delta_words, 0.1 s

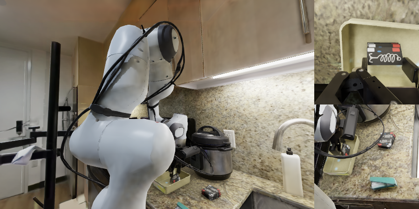R 90 354 739, -10 99 14, -75 1 -66, 55. Camera 404, 0 -6 100, 100 4 0

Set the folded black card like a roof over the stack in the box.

R down 1 near 1 tipaway 0 close 1
